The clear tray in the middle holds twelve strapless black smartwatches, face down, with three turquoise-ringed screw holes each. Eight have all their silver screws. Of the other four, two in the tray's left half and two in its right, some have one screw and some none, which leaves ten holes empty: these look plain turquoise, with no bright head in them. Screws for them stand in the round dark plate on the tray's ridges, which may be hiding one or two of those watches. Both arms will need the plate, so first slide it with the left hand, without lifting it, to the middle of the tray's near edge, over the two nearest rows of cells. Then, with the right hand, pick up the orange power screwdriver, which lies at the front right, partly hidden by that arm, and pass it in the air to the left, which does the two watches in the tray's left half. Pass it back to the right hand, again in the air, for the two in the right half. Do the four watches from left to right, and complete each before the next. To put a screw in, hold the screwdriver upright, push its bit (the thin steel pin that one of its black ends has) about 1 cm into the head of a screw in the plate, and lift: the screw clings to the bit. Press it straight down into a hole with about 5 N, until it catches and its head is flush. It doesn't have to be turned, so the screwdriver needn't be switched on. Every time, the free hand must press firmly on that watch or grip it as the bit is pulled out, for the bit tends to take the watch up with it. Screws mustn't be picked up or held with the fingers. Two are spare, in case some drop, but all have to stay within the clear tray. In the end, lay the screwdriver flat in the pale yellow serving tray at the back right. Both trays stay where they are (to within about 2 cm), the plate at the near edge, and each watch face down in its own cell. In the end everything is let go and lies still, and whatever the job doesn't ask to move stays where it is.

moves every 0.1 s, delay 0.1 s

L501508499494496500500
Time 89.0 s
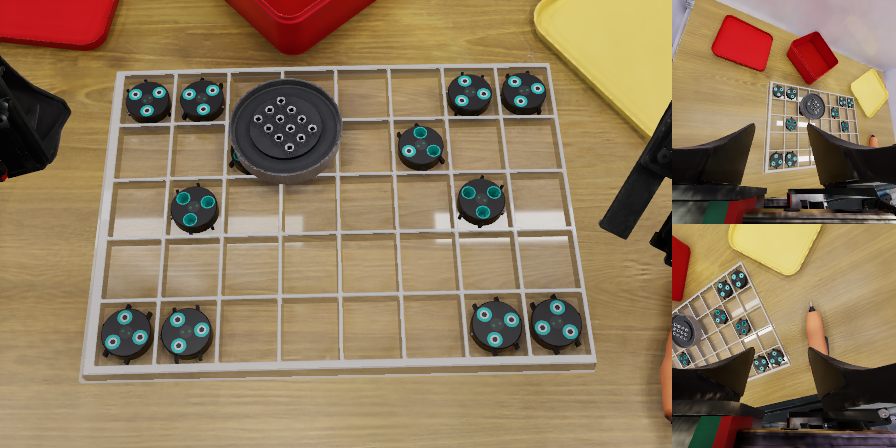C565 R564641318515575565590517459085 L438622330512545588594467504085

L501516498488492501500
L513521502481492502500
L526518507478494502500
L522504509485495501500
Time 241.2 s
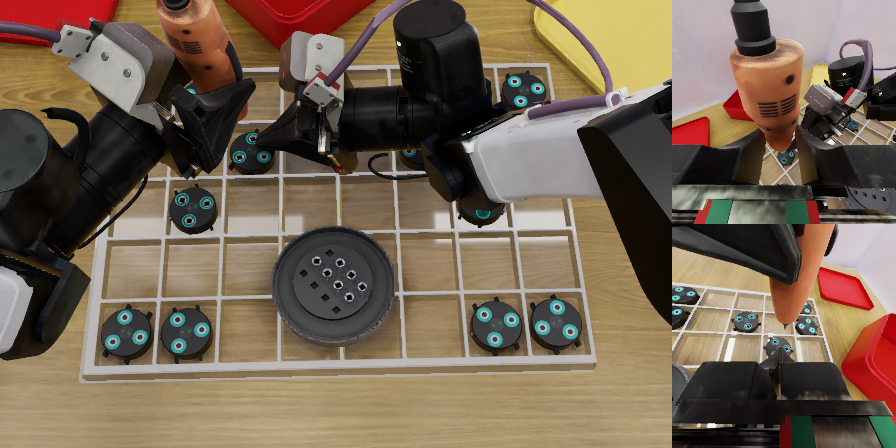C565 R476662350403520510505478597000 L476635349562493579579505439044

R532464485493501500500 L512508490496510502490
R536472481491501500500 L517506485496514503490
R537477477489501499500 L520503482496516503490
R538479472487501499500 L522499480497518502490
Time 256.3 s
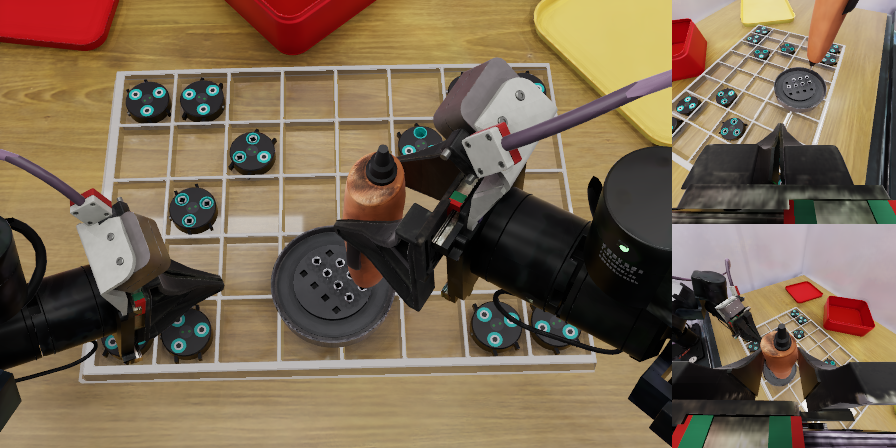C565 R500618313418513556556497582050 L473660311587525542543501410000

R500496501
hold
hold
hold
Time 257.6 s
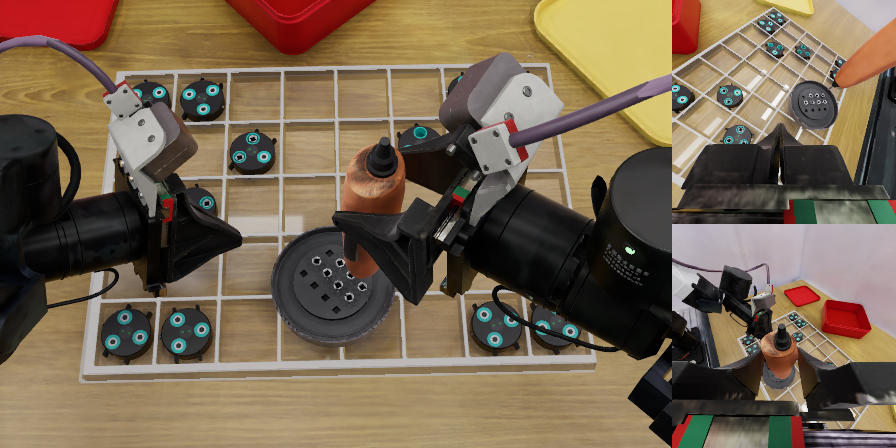C565 R500616314419511557557497582050 L476659322584537540551473419000

L499499518489494499500
L499495519492495499500
L498495516494495499500
L497497511496496500500
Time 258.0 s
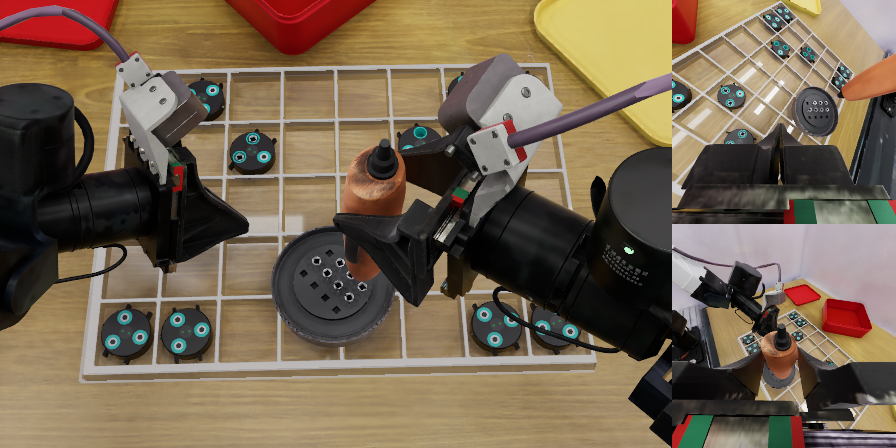C565 R500617314419511557557497582050 L478659326582541539554465423000

L496498511497496500500
L496497511498496500500
L497495514499497499500
L497494515499497499500
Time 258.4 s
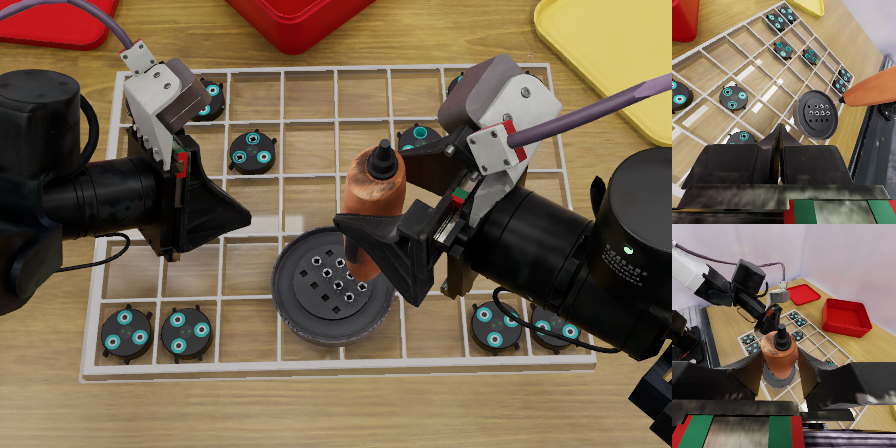C565 R500617314419512557557497582050 L478659328582543539555463425000

L497494514499497499500
L496495511499497499500
L495496508500497499500
L495497507
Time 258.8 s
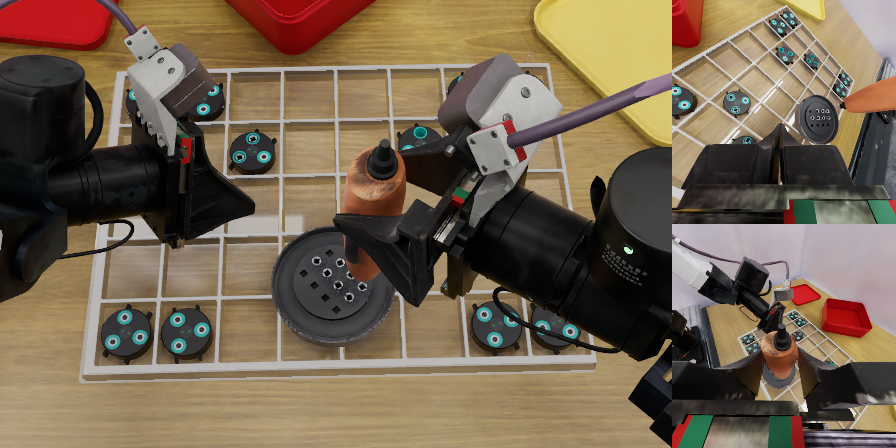C565 R500617314419512557557497582050 L479658330582543539555462426000

L495497507
L495497507
L495497506
L497497505
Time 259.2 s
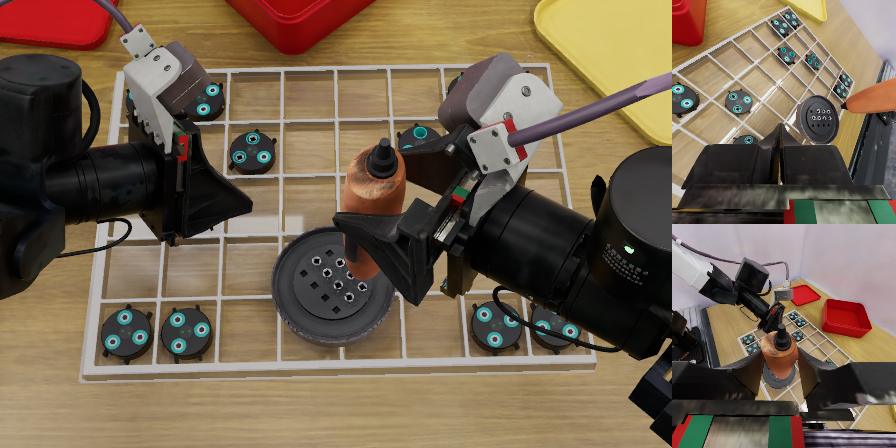C565 R500617314419511557557497582050 L478658331581543540556461427000

L499497503
L501498502
L501498501
hold
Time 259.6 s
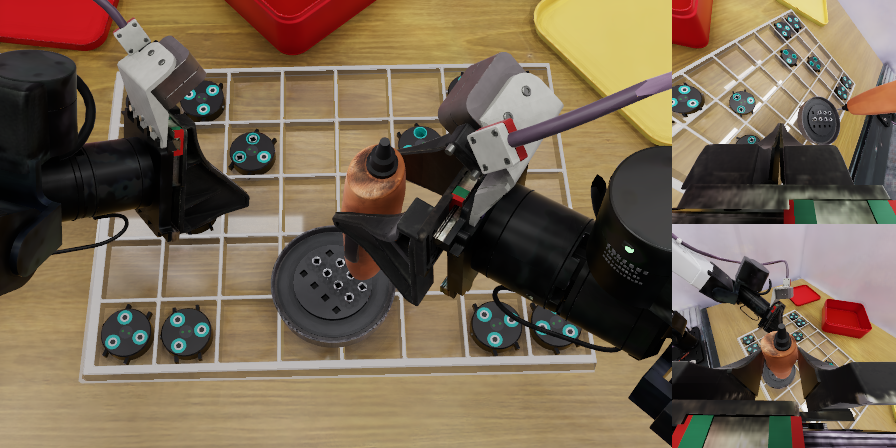C565 R500617314419511557557497582050 L478658332581542541557461427000

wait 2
R500499500500499503490
R500498500501499505490
R501501500500499504490
R502505500500500504490
R504512499
R504514498
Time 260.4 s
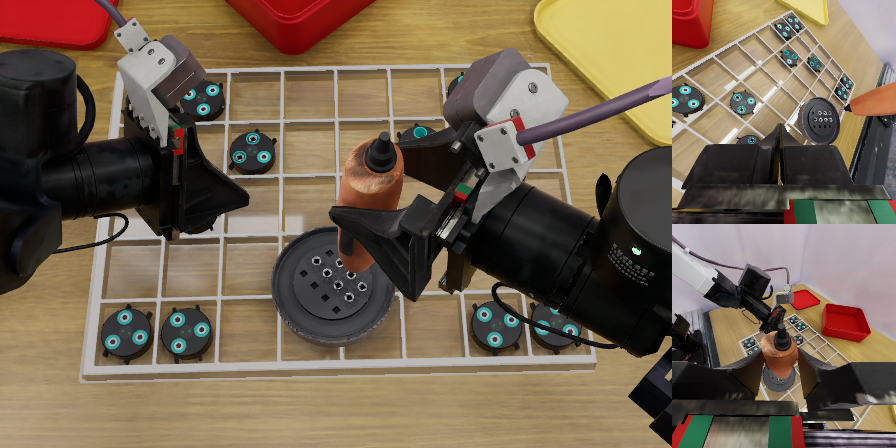C565 R500614314418507557557497582050 L478658332581542541557461427000

R504515498497500500490
R503513498497500500490
R503512498
R503512498
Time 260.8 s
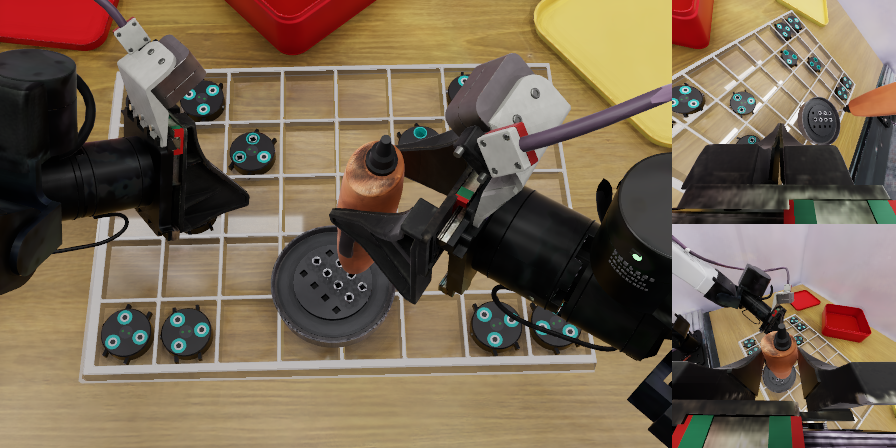C565 R500615313418507557557497582050 L478658332581542541557461427000

R503512499
R503511499
R502508500
R502503501
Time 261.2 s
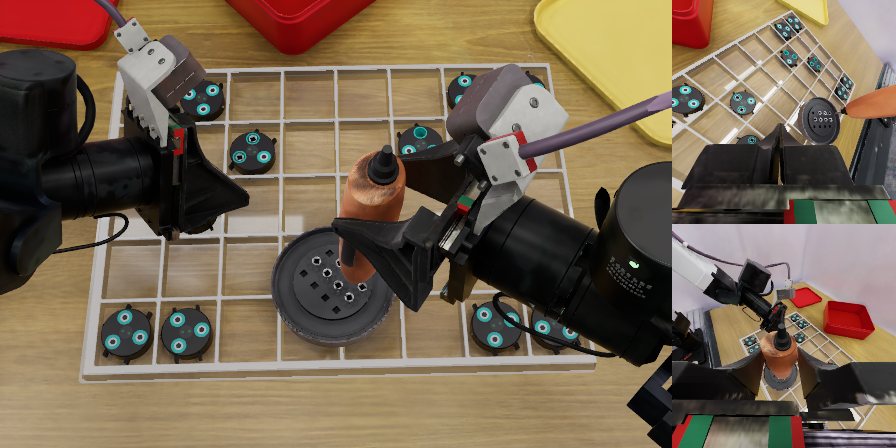C565 R500618313418509556557499582050 L478658332581542541557461427000

hold
hold
hold
hold
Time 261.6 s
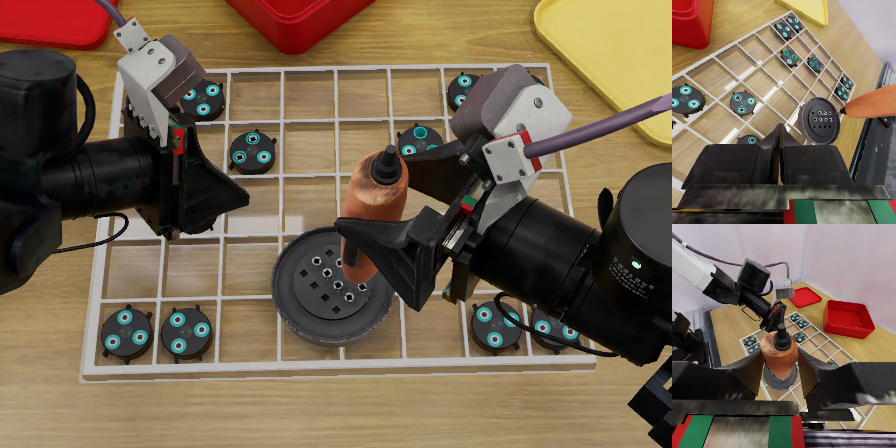C565 R500618313418508557557499582050 L478658332581542541557461427000

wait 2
R500502500
R500503500500500499490
R499507501500500498490
R498509502499499497490
R498512503499500496490
R497515504498500496490
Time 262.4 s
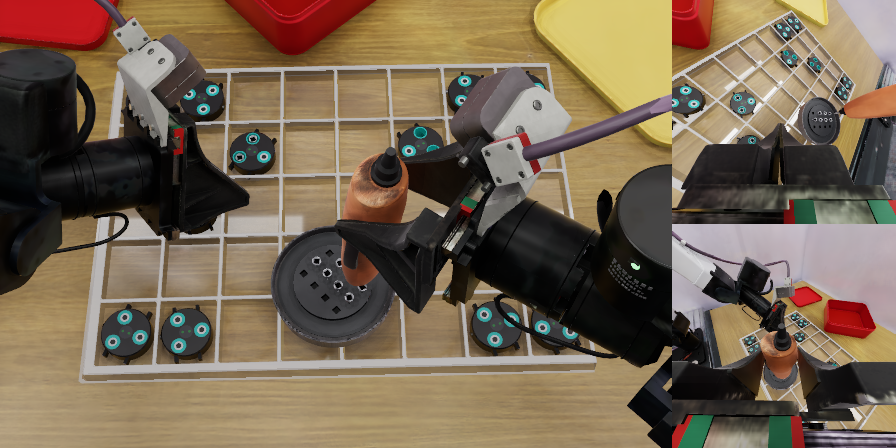C565 R500618313418508556557499582050 L478658332581542541557461427000

R497517504497500495490
R497518504497500495490
R498520503497500495490
R499522502496500494490
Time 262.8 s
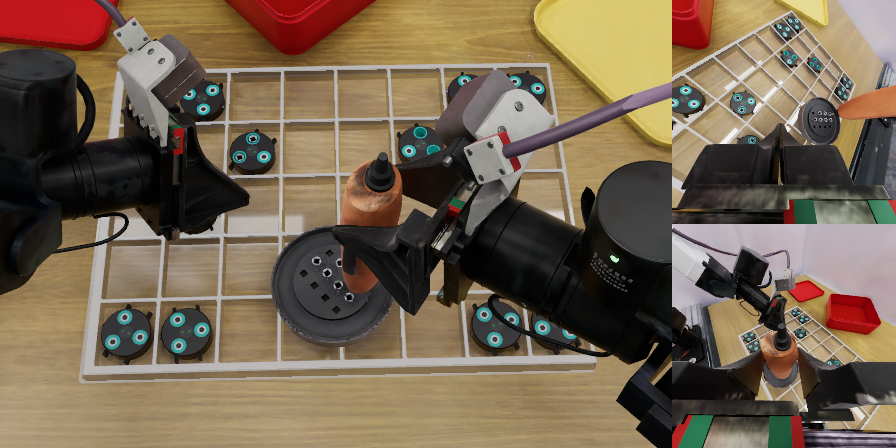C565 R500622314418512556557500582050 L478658332581542541557461427000

R501527499494500493490
R503534497493500491490
R504538495492500490490
R505542494491500489490
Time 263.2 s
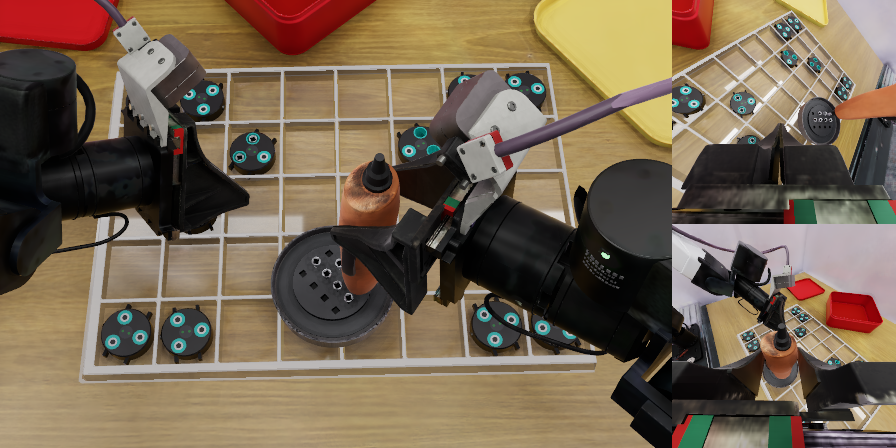C565 R500623314418513556557500582050 L478658332581542541557461427000

R505538495492500490490
R504533496493500491490
R502522497495500493490
R501511499497500496490
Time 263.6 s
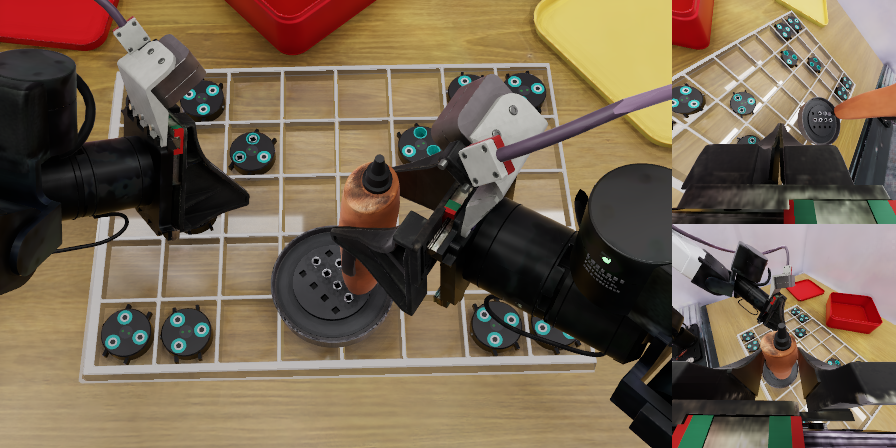C565 R500624314418512556557500582050 L478658332581542541557461427000

R500503499499500497490
R500496499501500499490
R501492499
R502487498503500500490
R503480496504499502490 L499498503501499500500
R503475495506499504490 L499497506501497500500
R503469494508497505490 L500491516504492498500
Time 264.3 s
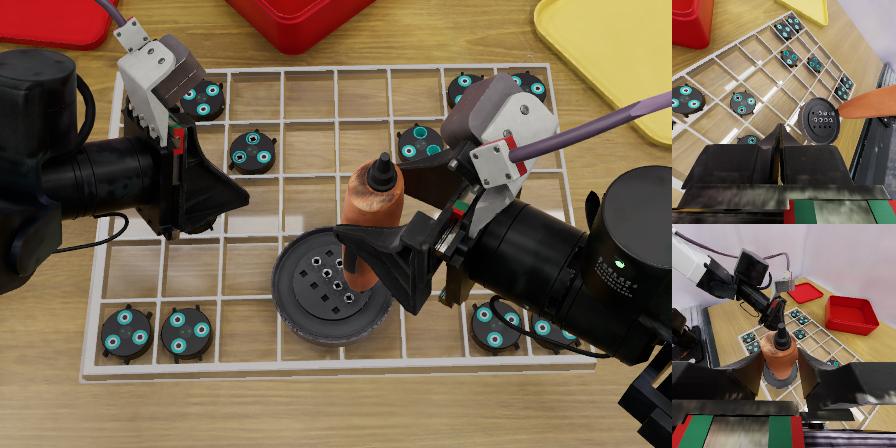C565 R500620313418509556557499582050 L478658332581542541557461427000

R502465494509496506490 L501486526507486496500
R506472510508498504490 L507487529508481494500
R509479527507500503490 L514491528507479493500
R509484534506502501490 L516499520504482493500
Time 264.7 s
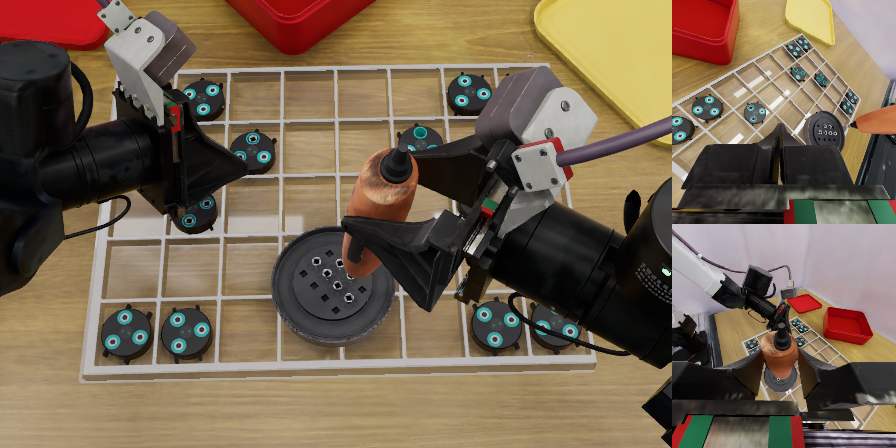C565 R502614313416502555555498584050 L478653339577536553564465432000

R507486540506503500490 L515509516501482493500
R504484539506502500490 L512515515499481494500
R505483543507502500490 L513515515499480494500
R504483534507501500490 L509513511499484495500
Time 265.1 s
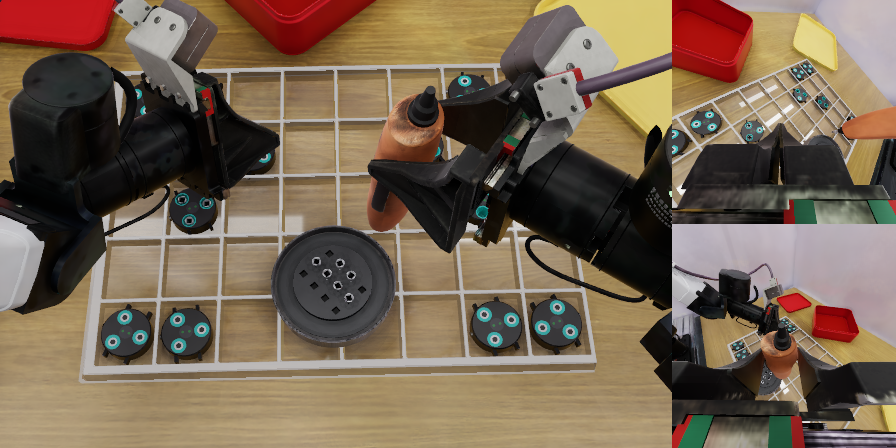C565 R508615326420503560560498580050 L486652344569528566572463441000

R505485535507502500490 L509512511500484495500
R504486535506501500490 L510511513500484495500
R506488542505502500490 L515513513500483495500
R508495547504503499490 L523516511500486496500
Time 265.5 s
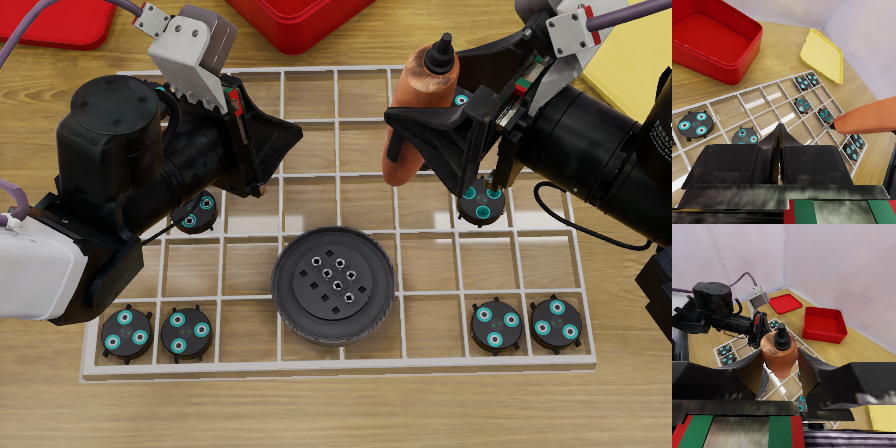C565 R510616335422503562562497578050 L490654347563526574576461449000

R506499542502502498490 L525511513501488496500
R502499532502500498490 L521506512502490496500
R500500525502499498490 L512504510502492497500
R499499521502498498490 L504503507501494498500
